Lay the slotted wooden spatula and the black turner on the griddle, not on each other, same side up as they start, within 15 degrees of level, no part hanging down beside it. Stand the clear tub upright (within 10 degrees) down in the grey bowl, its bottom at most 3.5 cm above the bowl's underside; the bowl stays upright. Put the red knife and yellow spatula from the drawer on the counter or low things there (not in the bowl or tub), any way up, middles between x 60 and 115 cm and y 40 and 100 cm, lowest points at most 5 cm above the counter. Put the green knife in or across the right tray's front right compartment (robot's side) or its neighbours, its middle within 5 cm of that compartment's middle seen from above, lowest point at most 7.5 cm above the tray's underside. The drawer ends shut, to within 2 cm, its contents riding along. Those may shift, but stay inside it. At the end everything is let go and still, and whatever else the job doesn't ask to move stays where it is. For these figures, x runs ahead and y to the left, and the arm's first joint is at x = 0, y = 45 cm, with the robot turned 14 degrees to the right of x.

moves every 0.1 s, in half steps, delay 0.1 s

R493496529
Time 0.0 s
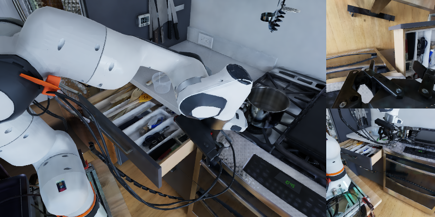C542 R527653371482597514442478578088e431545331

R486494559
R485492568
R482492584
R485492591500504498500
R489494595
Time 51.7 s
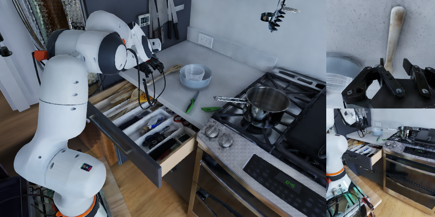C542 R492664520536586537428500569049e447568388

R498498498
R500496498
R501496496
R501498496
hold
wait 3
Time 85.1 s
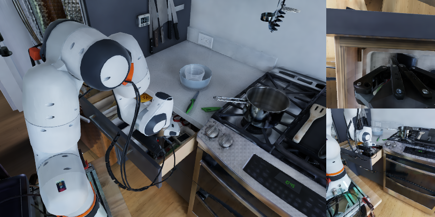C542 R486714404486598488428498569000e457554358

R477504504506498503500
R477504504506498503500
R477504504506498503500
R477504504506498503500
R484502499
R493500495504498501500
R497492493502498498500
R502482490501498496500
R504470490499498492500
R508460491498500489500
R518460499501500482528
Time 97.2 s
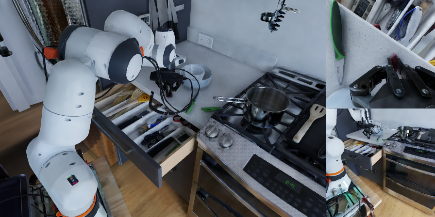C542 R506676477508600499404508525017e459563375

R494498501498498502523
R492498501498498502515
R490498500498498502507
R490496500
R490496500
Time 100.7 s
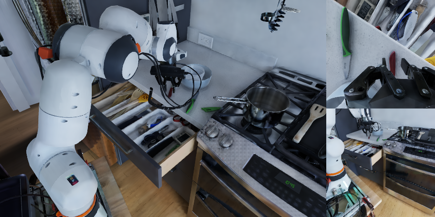C542 R508667476507600499404506525040e458561373

R561450451508504503500
R561466447506504503500
R563488439506502503500
R565502436506502503500
R563512439506504501500
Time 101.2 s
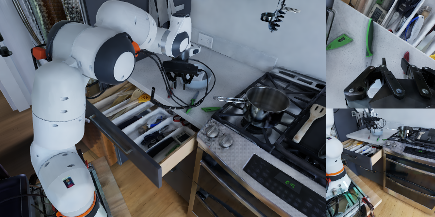C542 R520658467504600504404503528040e457557366

R555524448506504501500
R543530462506502499500
R531532473506502499500
R523530482507502497500
R521528485507502497500
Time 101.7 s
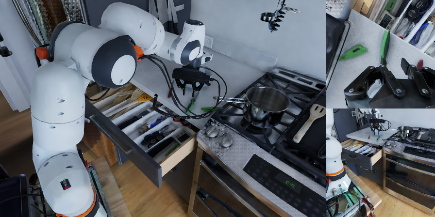C542 R529661457502600505404500530040e459557363

R520524489
R518522491
R517518495
R515520496
R514522498
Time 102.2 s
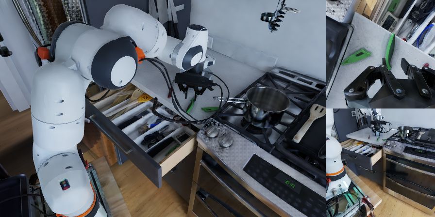C542 R531663455502600506405500530040e460557363

R512524498
R512522502
R512518504
R509516506
R509514508
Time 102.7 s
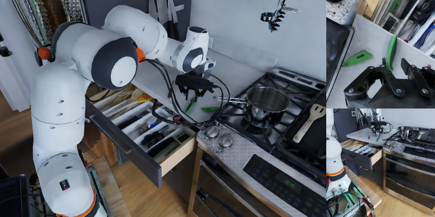C542 R532665454502600506405500530040e460557363

R509514508
R507512505
R506508503
R504504501
hold
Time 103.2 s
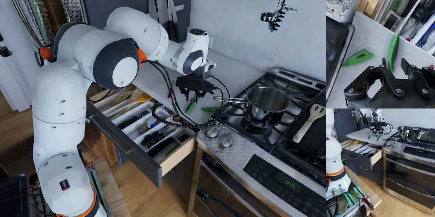C542 R533667454503600508405500530040e461557363

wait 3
R494514501500508500500
R490526500500514500500
R490530500500516502500
R489534502500514502500
R493530503500510500500
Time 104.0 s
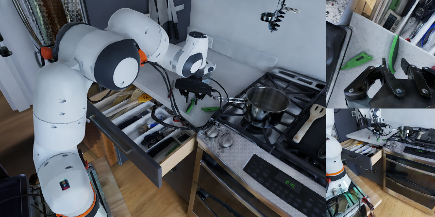C542 R533669454503600508406500533040e461558363

R495528505500508500500
R495524503500506500500
R497518504500506500500
R497516504498506500500
R497518504498506500500
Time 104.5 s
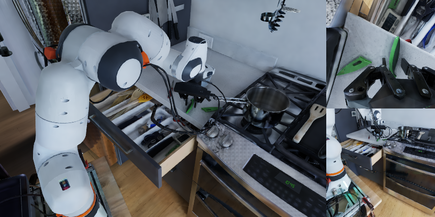C542 R532674454502600509406499535040e462559364

R497520504
R497516504
R497512504
R499506504
R500504502
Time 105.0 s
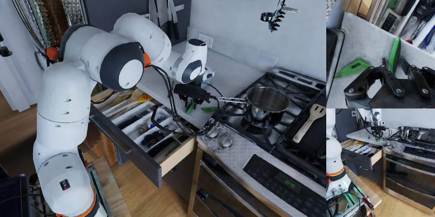C542 R532676454502600509407499536040e463559365

R500502502
hold
hold
hold
hold
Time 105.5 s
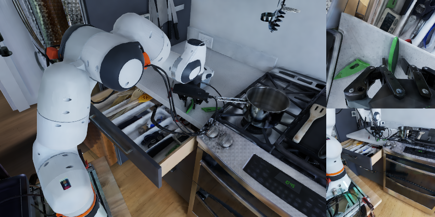C542 R531677455502600508407499538040e463559365

hold
hold
hold
hold
R500500500500500500460
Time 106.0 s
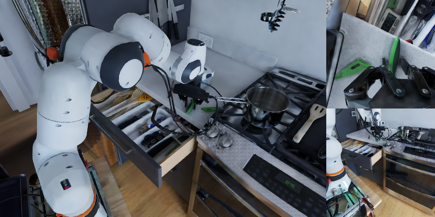C542 R532677454503600508407500537040e463559365

R500500502500500500460
R500500502500500500462
R500500502500500500472
R500500502500500500479
R500500502500500500479
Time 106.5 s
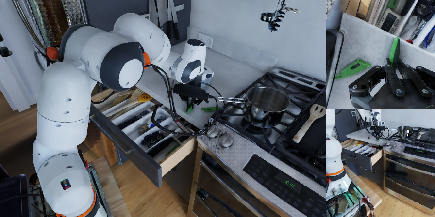C542 R532677454503600508407500537021e463559365

R500500502500500500479
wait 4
R505486483
R508472465
R500452449500506498490
R488434435499510494490
R455432426497516491490
R428436421496522489490
R410450416494526489490
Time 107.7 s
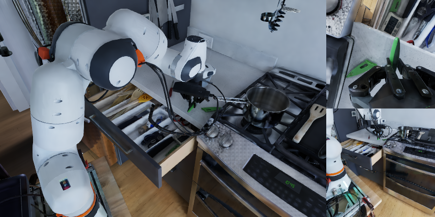C542 R533670450507599508410503543021e458556361

R403462413494526487490
R405472414496526487490
R410482408496524487490
R412488405496522487490
R418492406498520488490
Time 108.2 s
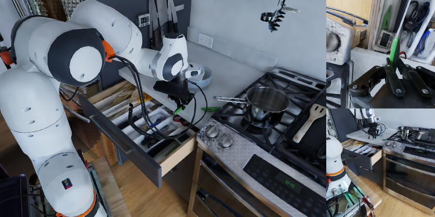C542 R518665439514599502418510556021e443549352

R420502404498518488490
R423508402498516489490
R427514403498516489490
R435524402500514490490
R441534403499512492490
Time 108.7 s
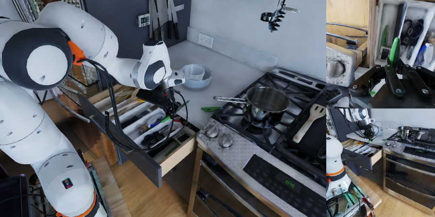C542 R505667425519598499425515564021e431546343

R446540406499510492490
R463556419499508492490
R476570433499506494490
R489576443499506494490
R502586464499506496490
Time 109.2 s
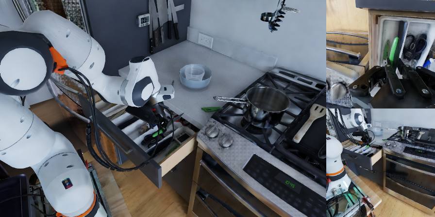C542 R498677414522597497429518568021e425546340

R511594482
R513586494
R514584500
R515580507
R518576511
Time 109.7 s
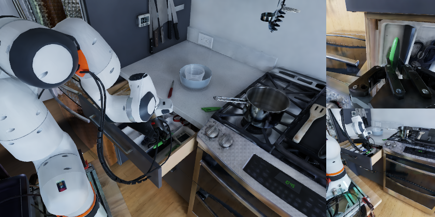C542 R498691411525597497430520569021e435547347

R520572513
R518562513
R516552511
R517542509
R515534505
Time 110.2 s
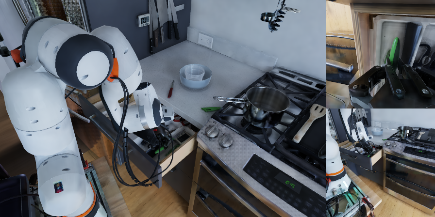C542 R500702412524597496430520569021e449550353

R516528503
R514526502
R512522502
R510522502
R508520501
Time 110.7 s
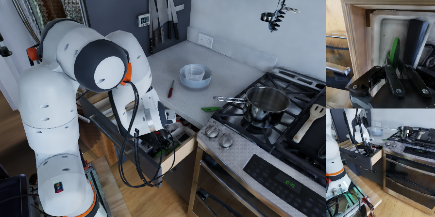C542 R501708413524597496431520569021e456553356

R508514501
R506508499
R506504499500500500514
R506500499500500500512
R507500497500500500512
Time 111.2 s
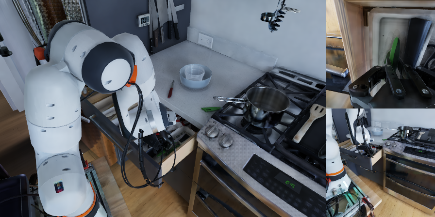C542 R502710414523597496431519569021e459554357

R505500497500500500506
R503500496
hold
hold
hold
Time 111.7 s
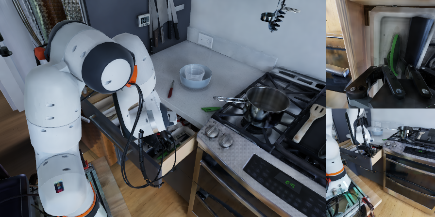C542 R502710414523597496431519570033e459554357

hold
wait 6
R500478498
R500454498
R500416498
R497384493
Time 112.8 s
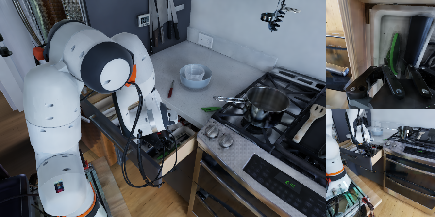C542 R503708415522598497430518569033e457554357

R484382499498502498500
R469394503499506496500
R449424516498508498500
R436448530498510500500
R430466541499510504500
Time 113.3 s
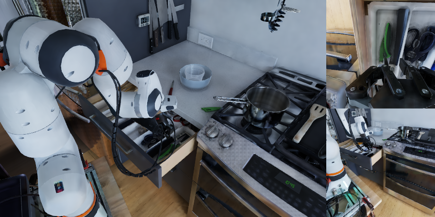C542 R500691421522598500431515571033e441548351

R431474550499512506500
R436476558499516506500
R439474565501516504500
R440474567501516504500
R438478569501516506500
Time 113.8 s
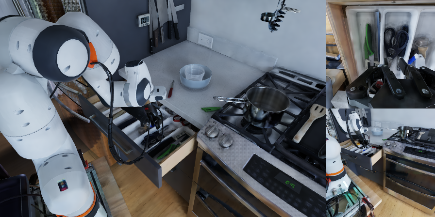C542 R489686433520598502433512573033e436547352

R437482573501518508500
R439486573499518508500
R437490575499516508500
R435496577499516508500
R437498575499514508500
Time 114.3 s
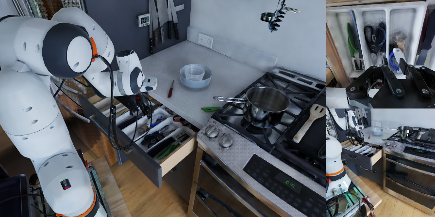C542 R478683446519598504437509577033e437548354

R432506572499514508500
R430512568499514506500
R429518561499514506500
R426518559497514504500
R424518558497512504500
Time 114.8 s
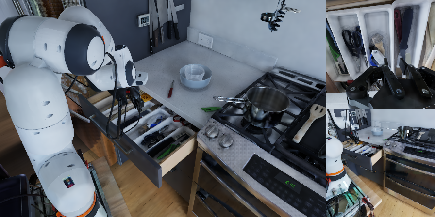C542 R465684459515599506441504580033e441550360

R424516558497512504500
R422514558497512504500
R424514558497512504500
R426514559498512502500
R425514561498512502500
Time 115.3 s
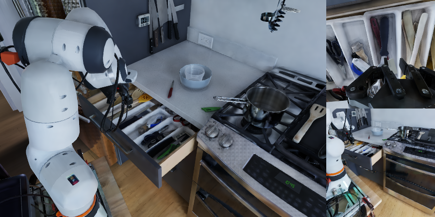C542 R452686468513599507443501582033e444554367

R425514561498512502500
R427514561498512502500
R446532548498510500500
R464546537498508500500
R480554523496508499500
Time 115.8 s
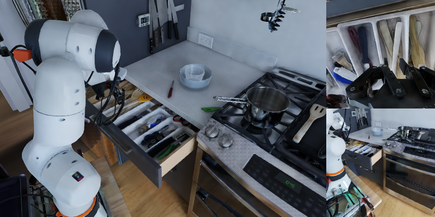C542 R438688479511599509446499584033e445558376

R487552518496508499500
R489540518498508500500
R491532517500506500500
R493524515
R496520512
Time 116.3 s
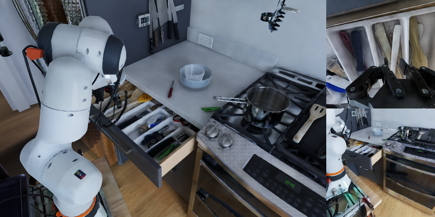C542 R435698481511599507447500585033e447564383

R496518510
R494518509
R494518509
R494516509
R494510509
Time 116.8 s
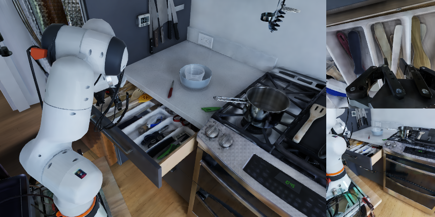C542 R435702481511599507447500585033e448566385

R494504509
R495500507
R495498507500506498500
R497498506
hold
